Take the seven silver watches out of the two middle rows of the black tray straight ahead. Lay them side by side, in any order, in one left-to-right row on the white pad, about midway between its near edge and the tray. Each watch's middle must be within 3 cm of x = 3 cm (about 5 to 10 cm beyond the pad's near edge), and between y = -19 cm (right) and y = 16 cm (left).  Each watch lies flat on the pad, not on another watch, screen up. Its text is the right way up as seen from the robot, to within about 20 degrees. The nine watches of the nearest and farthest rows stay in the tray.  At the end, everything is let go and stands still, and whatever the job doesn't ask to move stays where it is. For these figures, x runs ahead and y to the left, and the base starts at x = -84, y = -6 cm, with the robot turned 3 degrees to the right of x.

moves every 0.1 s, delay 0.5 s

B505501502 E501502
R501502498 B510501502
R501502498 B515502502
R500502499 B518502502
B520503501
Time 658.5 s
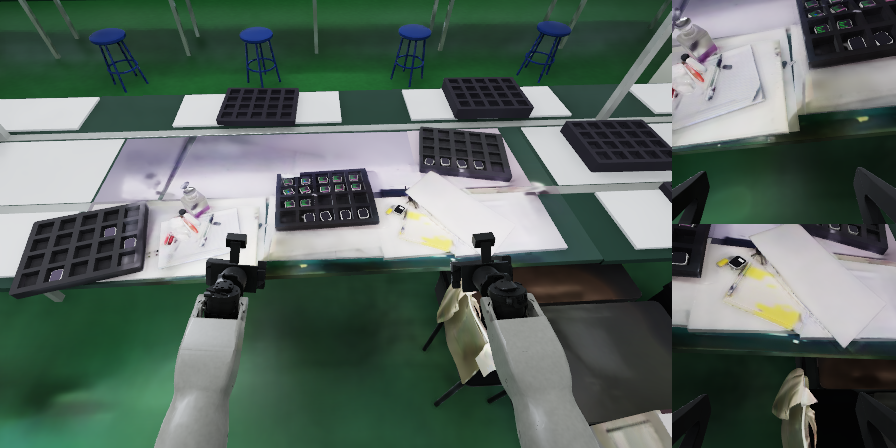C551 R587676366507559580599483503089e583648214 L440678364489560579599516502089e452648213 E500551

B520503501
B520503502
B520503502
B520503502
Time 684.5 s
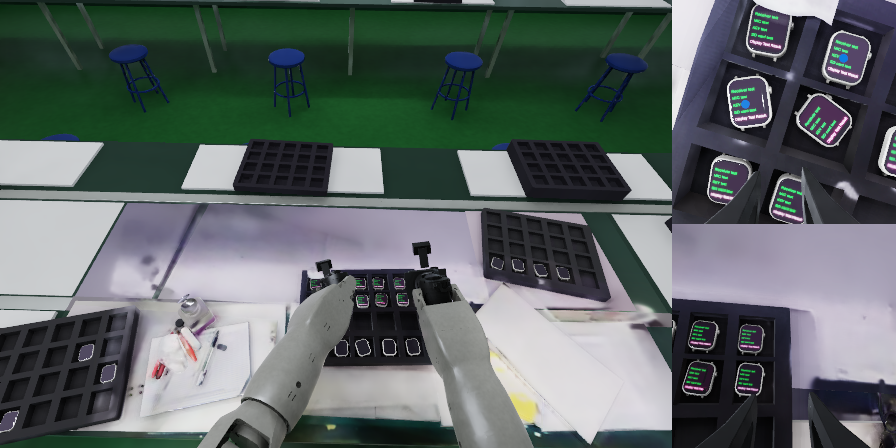C551 R559706371511578562598483504031e563655230 L495732364488595528595502532025e465650250 E500551

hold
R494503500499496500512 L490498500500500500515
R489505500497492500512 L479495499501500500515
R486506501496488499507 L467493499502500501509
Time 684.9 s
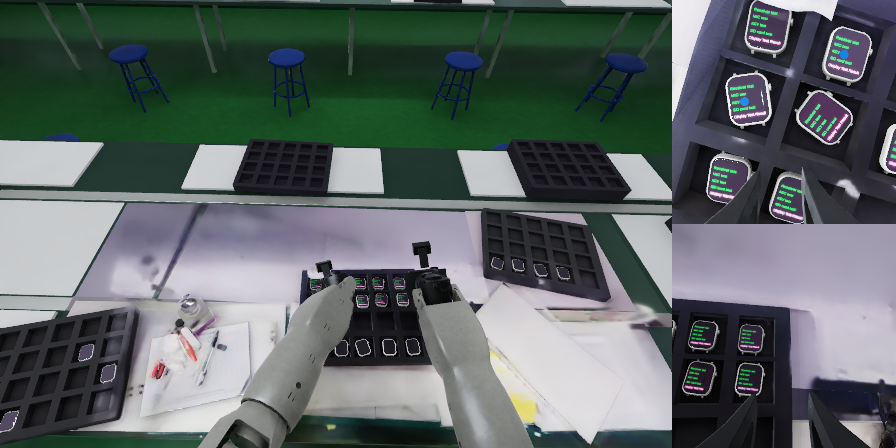C551 R559706371511578562598483504031e563655230 L495732363488595528595502532025e464650250 E500551

R488506502495488499500 L457495498502500502500
R492505503496489498500 L460496497
R491506503496489498500 L462495497502501501500e481503486
R488507503496487498500 L463493498e481503485
R489506502496489499500 L466494497
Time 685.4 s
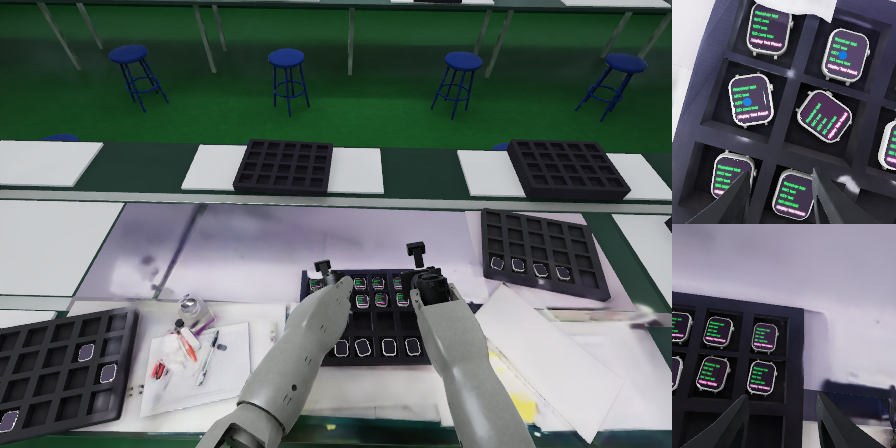C551 R553707371504580560598485514042e567655231 L491730363490595530595501531039e461651248 E500551

R491505503496489498500 L468495496502501500500
R488506504496488498500 L463494497
R490506504497489498500 L461494497502500501500
R488506505496487499500 L464495498
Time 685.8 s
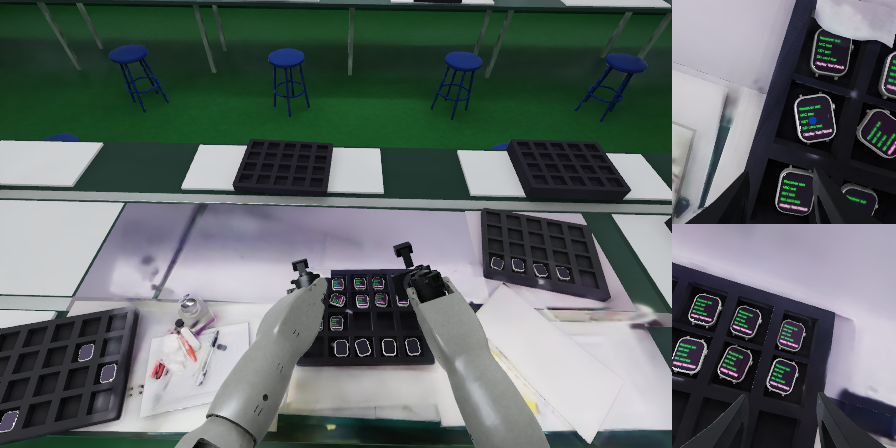C551 R546710371494584555593485532042e575654236 L475727363489594532595501531039e452652244 E500551

R484508504495484499500 L471495498501501501500
R482508506494482498500 L484497499
R484506509495483498500 L493499500
R484505510495483498500
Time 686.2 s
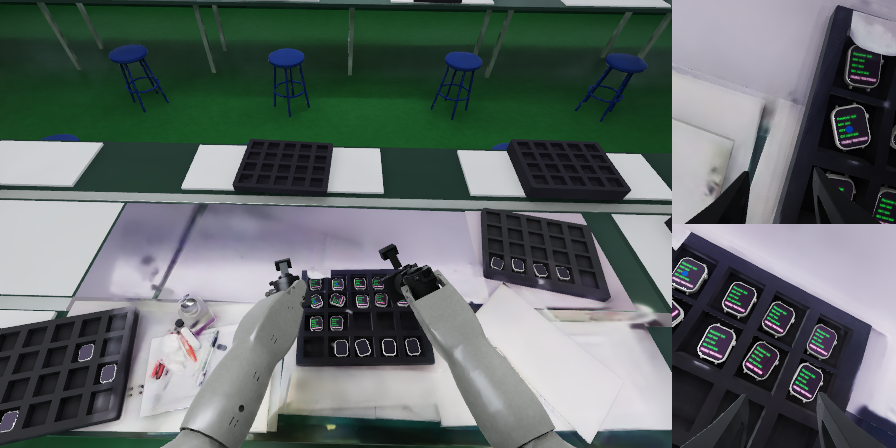C551 R538714370485587547585487550042e582651245 L461725361489593534595500530039e443652239 E500551

R482506509495483498500 Le493498502
R481507508495483499500 Le491498502
R480507509495483499500
R480506509495483499500 L494498502
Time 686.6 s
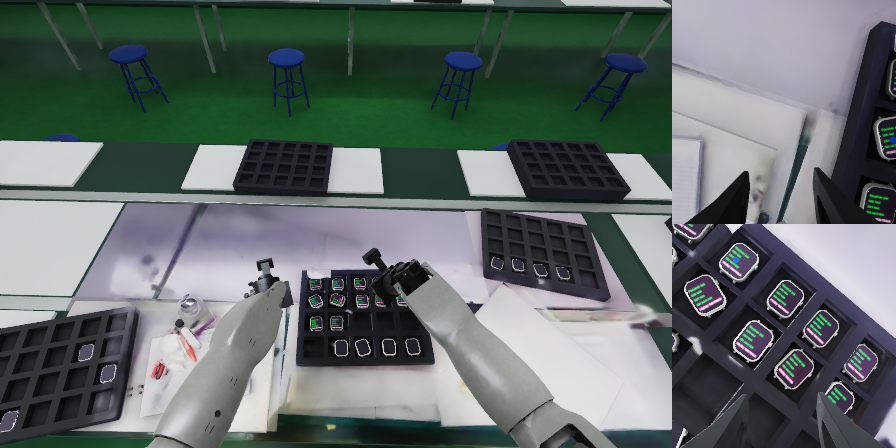C551 R529718369476591535572492569042e586648254 L454724361489593535596501529039e438651238 E500551

R476505509495482499500 L495498502
R474507508494482499500
R473507508495482499500
R475510508495483500500 Le492498502
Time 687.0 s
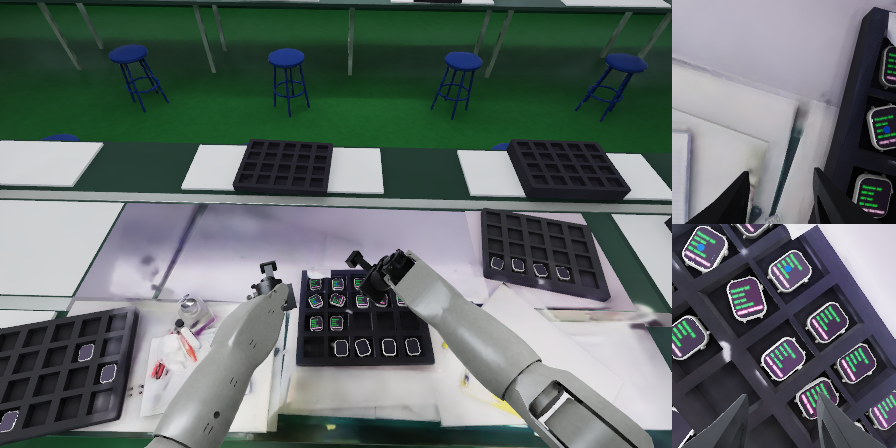C551 R521723370471593520552498585042e586642267 L458725359491593534596499528039e437651238 E500551

R478512507495484500500 Le491497502
R485508505496490499500
R487506504499496499500 L497499501
R489507503
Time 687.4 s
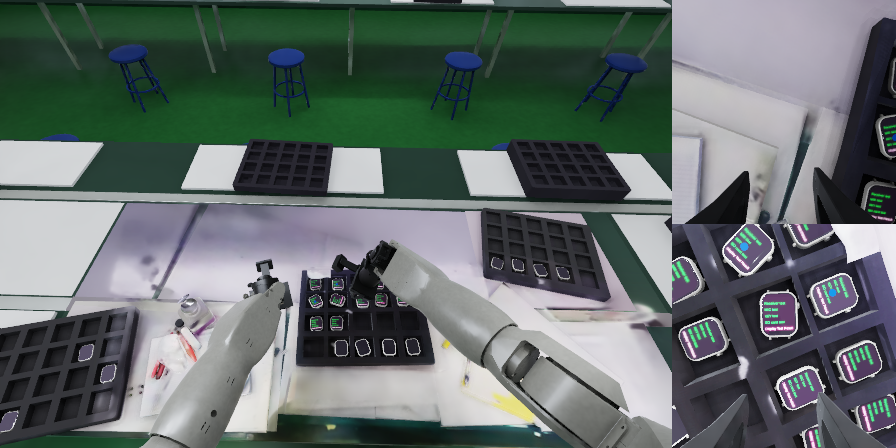C551 R512728370469595504528505596042e576635280 L455724360489593535596500529039e436650238 E500551

R495513500 L502501499
R495511499499499500500
R495507499
R493504501 Le492497503
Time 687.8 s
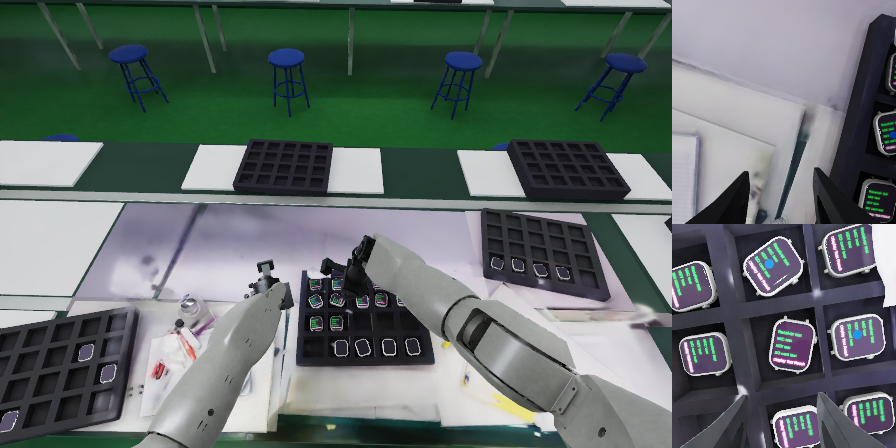C551 R504731372469595494513510599042e562628288 L455725360490593535596500529039e434650239 E500551

R493503504 Le492497503
R492503503 L498499501
R491503501 L498499501
R492501502 L502501499
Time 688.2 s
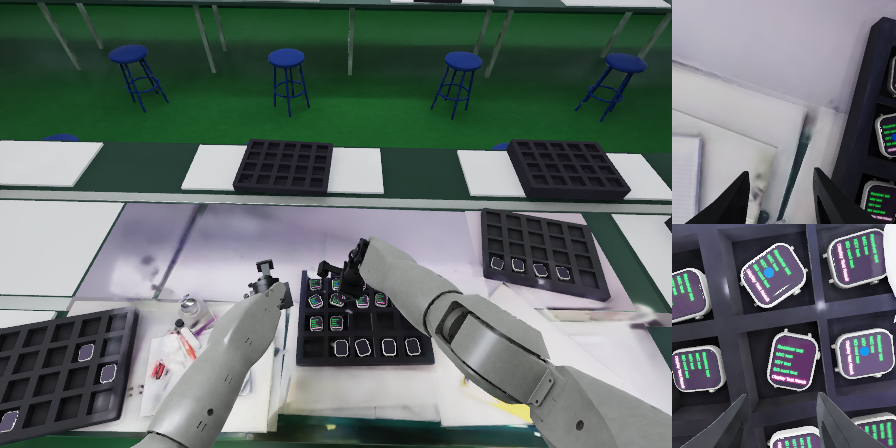C551 R505737371470595492513512598042e550624290 L456725360489593535596500529039e433650239 E500551

R499503501 L503503499
R502503500 L501503499
R502502501 L500502498
R502501501
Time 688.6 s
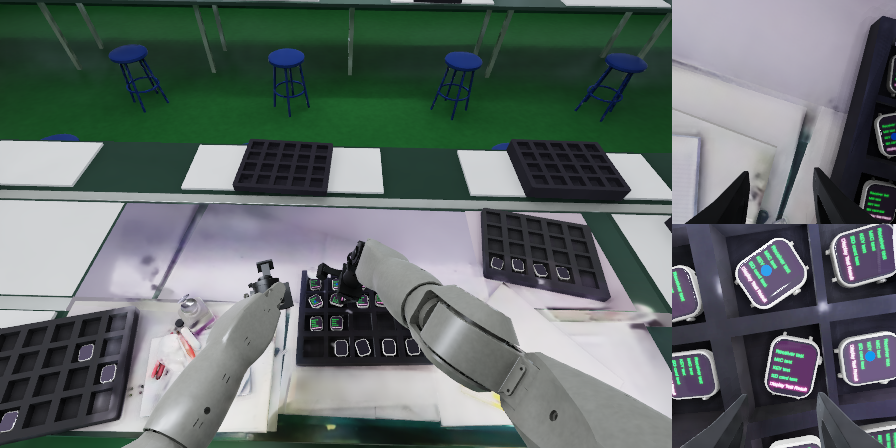C551 R501738371469595493512511599042e542621292 L455723361489593535596500529039e432650240 E500551

R502501501
hold
hold
hold
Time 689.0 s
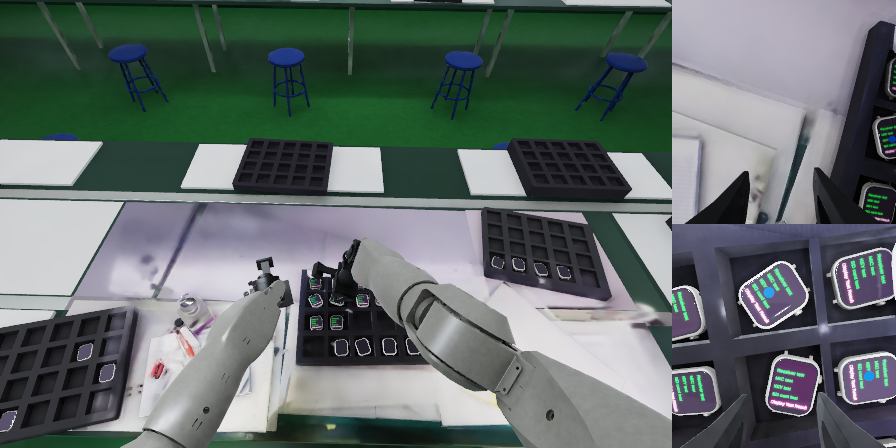C552 R502731363469595493512511599042e542614284 L457717353490593535596500528039e433643232 E500551

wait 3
R502505499
R504508499
R505510499
R505510499 L500502500
R503507499 L499502500
R501508498
R499509498
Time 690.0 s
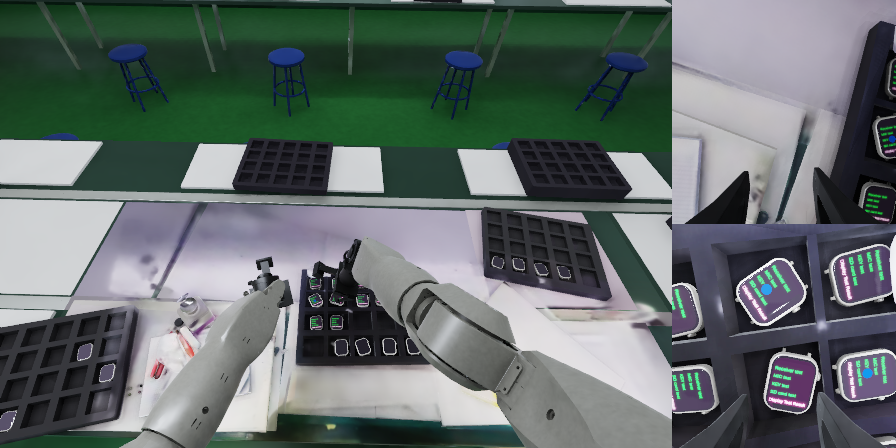C552 R504732364469595494513511599042e543615284 L458716353490593536596500528039e432644232 E500551

R499508499
R499506499
R499503499
R498502499
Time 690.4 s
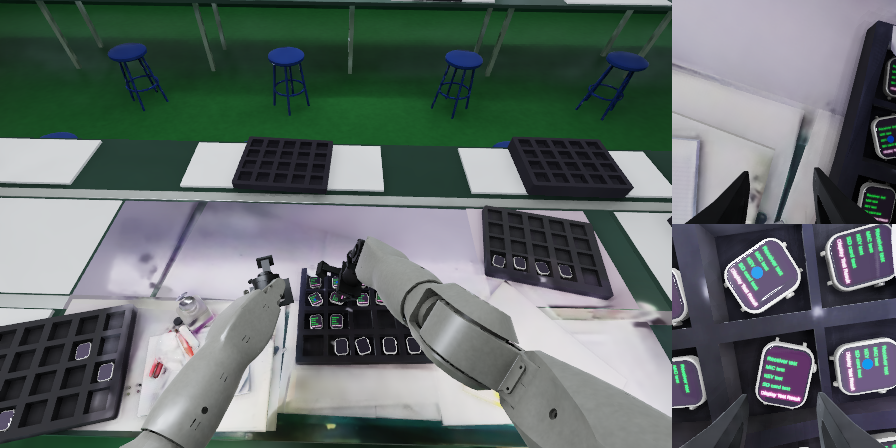C552 R499739366470595494513510599042e537622286 L451722355490593535596500528039e426651233 E500551

R498502499
R498502499
R499502499
hold
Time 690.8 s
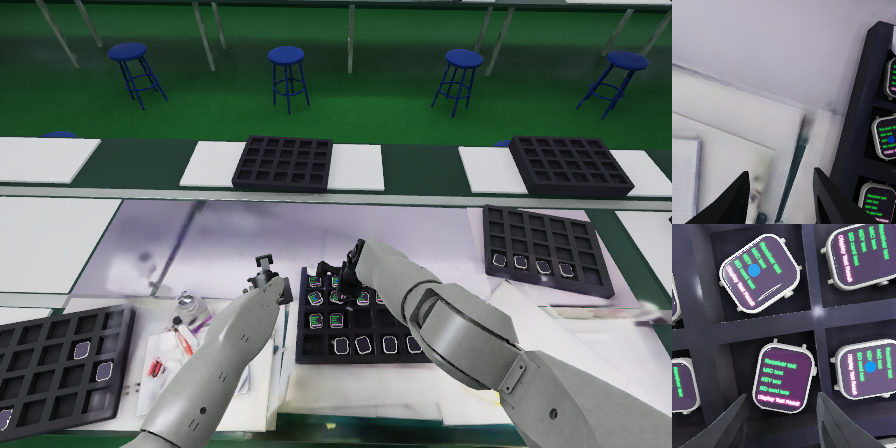C552 R499739366469595494513510599042e537621286 L451720355490593536596500528039e426650233 E500551

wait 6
R498502498
R496503496
R497505497
R498507497
R498505499
R498503500
R498501501
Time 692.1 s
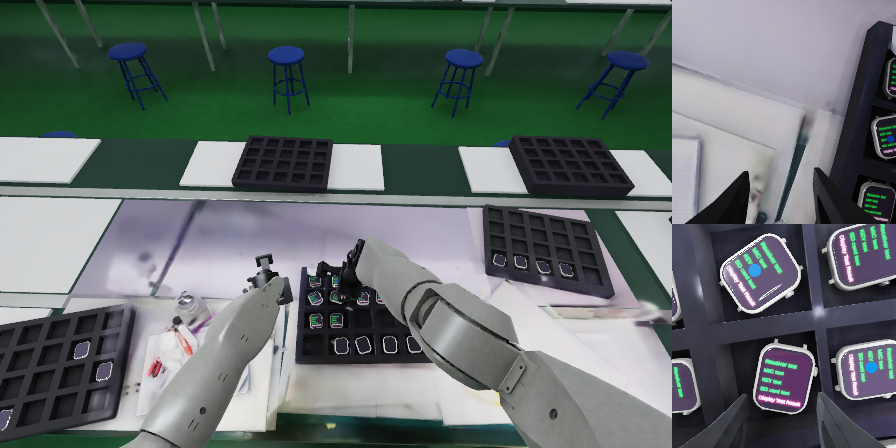C552 R499739366469595494513511599042e537622286 L451720355490593536596500528039e426650233 E500551

R498500501
R498500501
hold
hold
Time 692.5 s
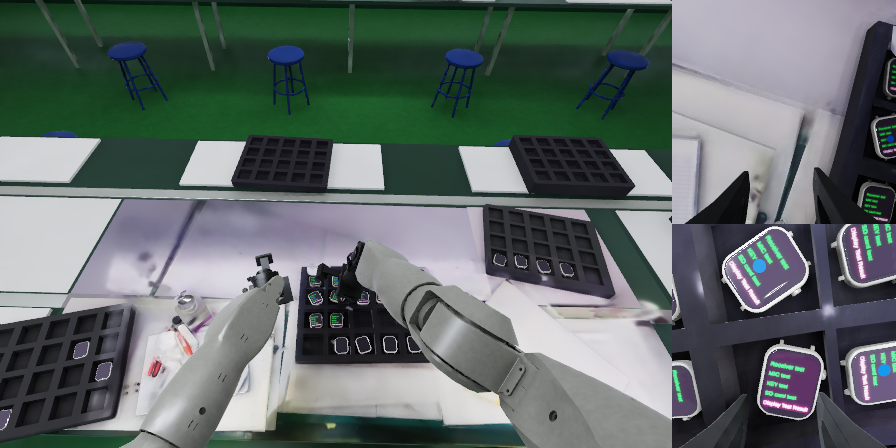C552 R499740365469595494513511599042e537622285 L451719355490593536596500528039e426650233 E500551

hold
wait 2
R499502501
R499502503
R499504502
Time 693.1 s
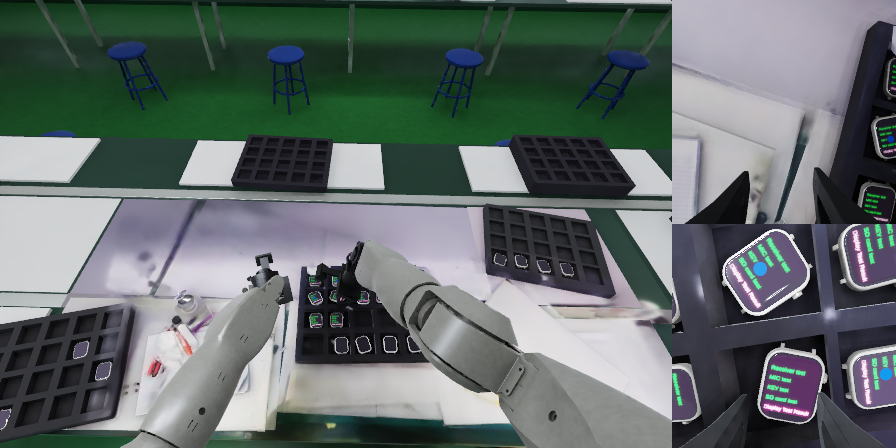C551 R506736368469595494513511599042e544618288 L459715358490593536596500527039e433647236 E500551

R499505501 L500502500
R499506500
R499506500
R500505499
R500503499
hold
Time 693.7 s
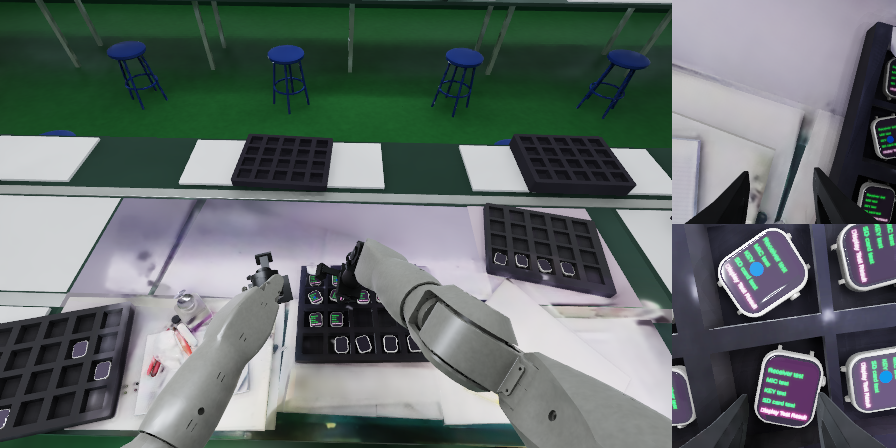C551 R506736368469595494513510599042e544618288 L459714358490593535596500527039e433647236 E500551

hold
hold
hold
hold
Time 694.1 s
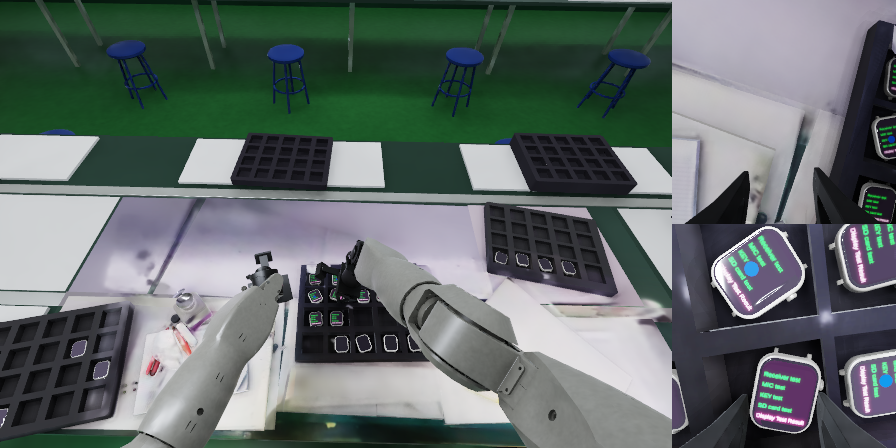C551 R505736368469595494512510599042e545618288 L458713357489593535596500528039e434647235 E500551

R500501500500500500484
R500502500500500500484
R500501500500500500487
R500501500500500500488
R500501500500500500488
hold
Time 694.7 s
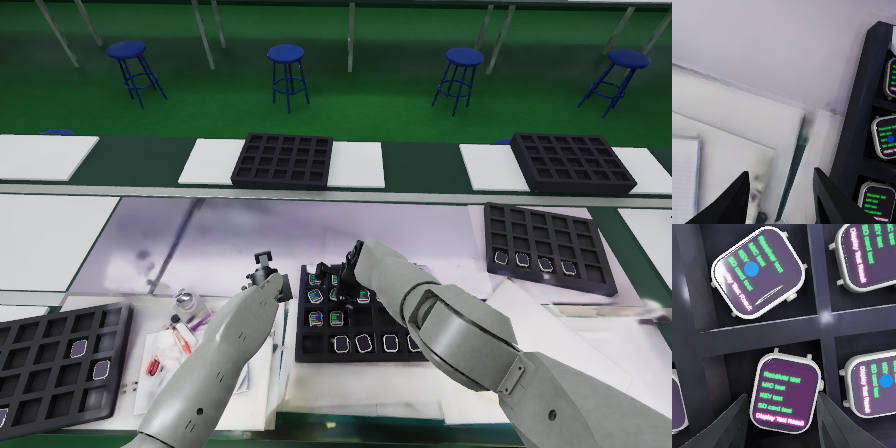C551 R505736368469595494512510599039e545618288 L458713357489593535596500528039e434647235 E500551

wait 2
R500501499500500500514
R500501499500500500505
R500501499499505498500
R501501499499510496500
R498500499498511496500
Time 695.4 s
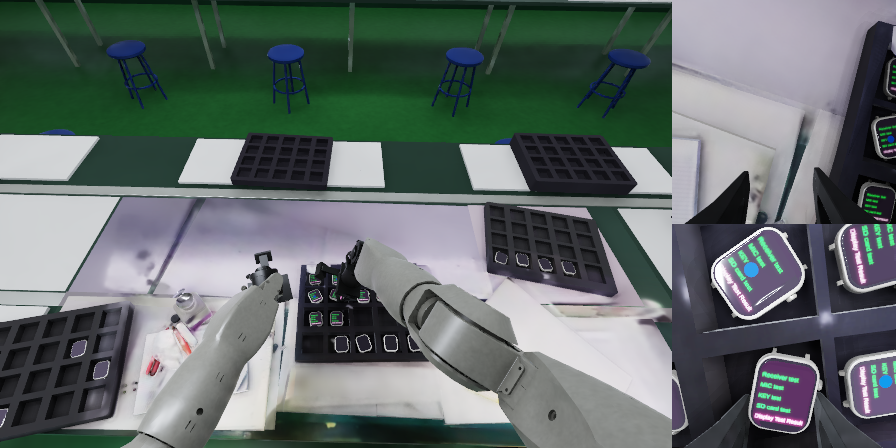C551 R505736368469595494512510599039e545618288 L458713357489593535596500528039e433647235 E500551

R497500497497512495500
R496500498498507498483e494497499
R499501499500502500483
R503502498500500500490
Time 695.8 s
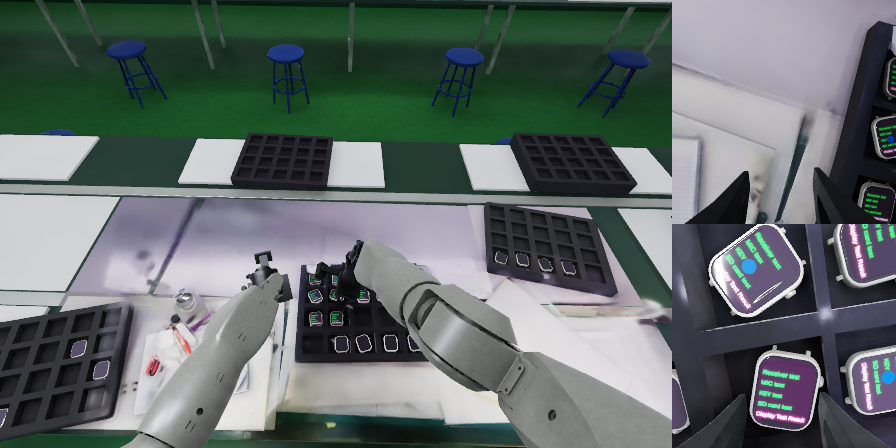C551 R506736367472596495520511597042e542616288 L458713357489593535596500528039e433647235 E500551

R501501499500500500490
R504501499500501499490
R503502498
R502500499e500502497
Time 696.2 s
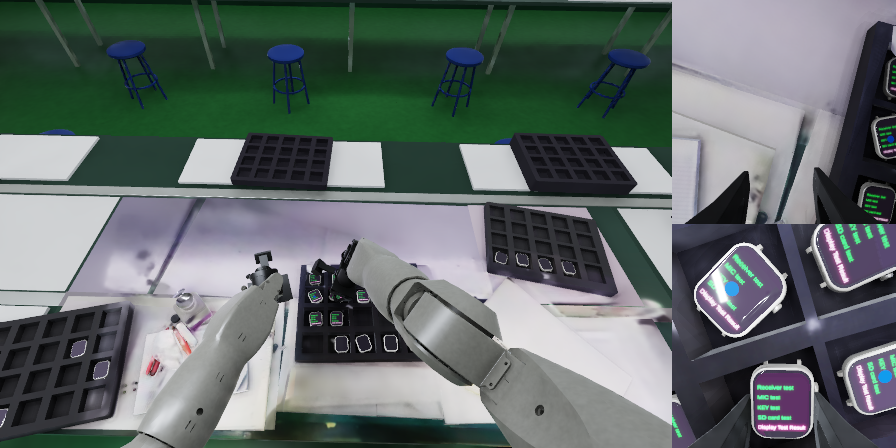C551 R504735368473596495528513595037e538614289 L458713357489593535596500528039e433647235 E500551

hold
hold
R502501499
hold
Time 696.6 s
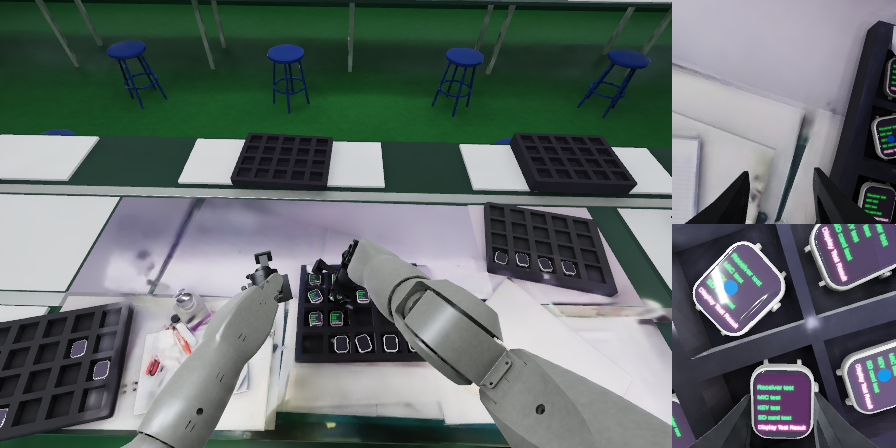C551 R504735368474596495529512595037e538614289 L458713357490593535596500528039e433647235 E500551

R502501498
hold
hold
hold
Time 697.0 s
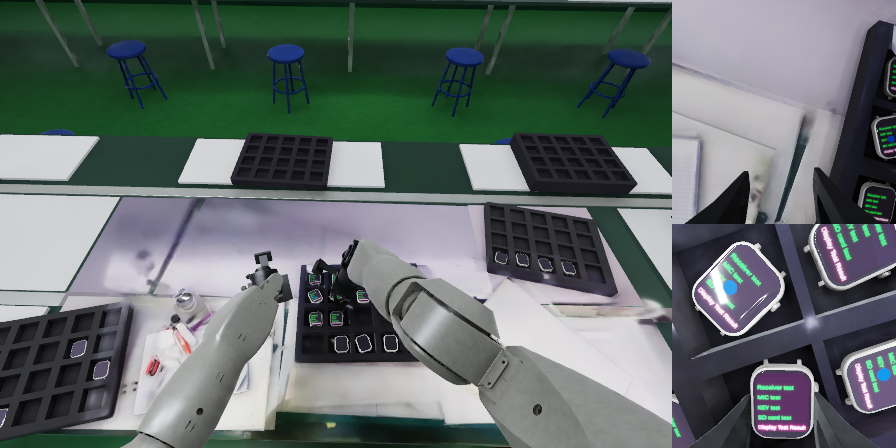C551 R504735368474596496529512595037e537614289 L458713357490593535596500528039e433647235 E500551

hold
hold
R499497499
R499496499
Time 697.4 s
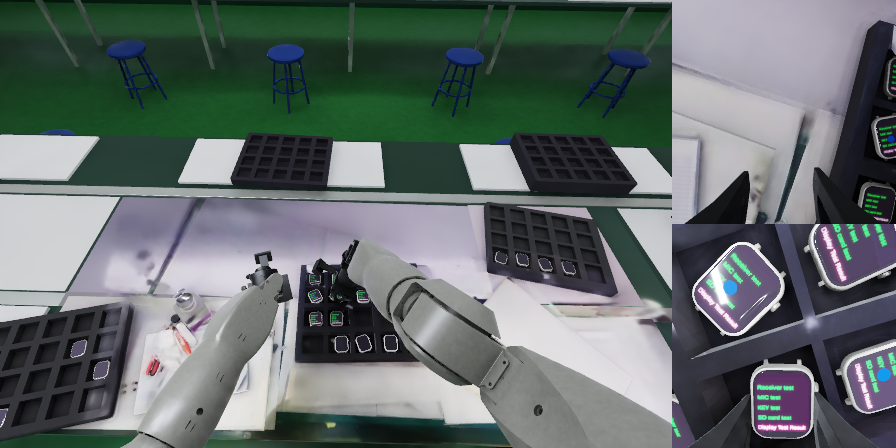C551 R504735368473596495529512595037e537614289 L458713357490593535596500528039e433647235 E500551

R502493500
R500489500
R499490501
R497492504
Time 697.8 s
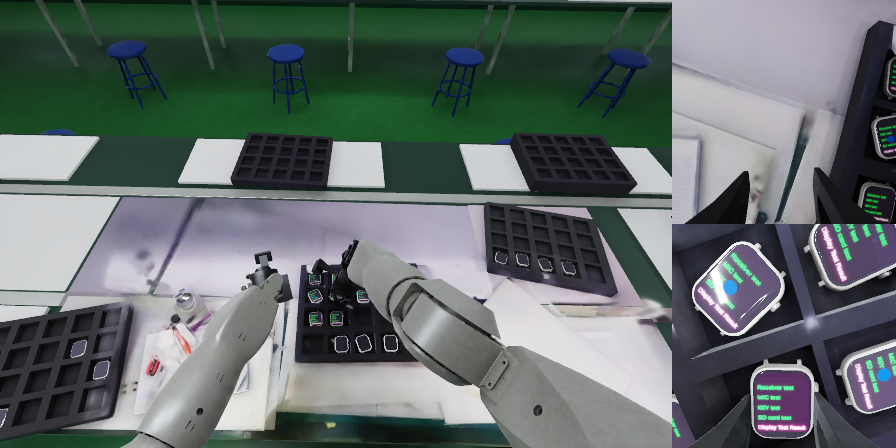C551 R504735368473596496529512595037e536613289 L458713357490593535596500528039e433647235 E500551

R497494504
R497494504
R497495503
R496494504
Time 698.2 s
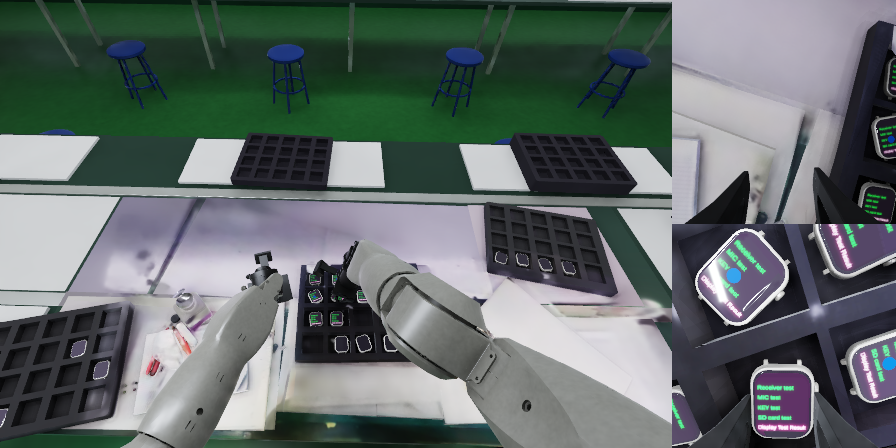C551 R506735366475597496530512595037e531609290 L458713357490593535596500528039e433647235 E500551

R498495503
R498496502
R499497501
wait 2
R499499502
R500499501
R500499500
